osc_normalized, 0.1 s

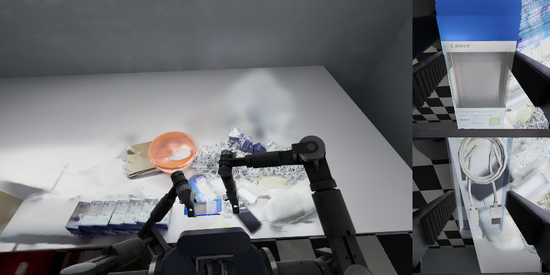R 369 -162 234, -2 -25 -97, 100 -8 0, 62. L 388 60 183, -2 -18 -98, 100 -8 0, 69. Camera -88 20 1280, 67 -3 -74, -6 -100 -1

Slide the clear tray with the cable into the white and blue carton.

[0.002, 0.005, 0.000, 0.000, 0.000, 0.000, -0.55, 0.000, 0.000, 0.000, 0.000, 0.000, 0.000, -0.68]
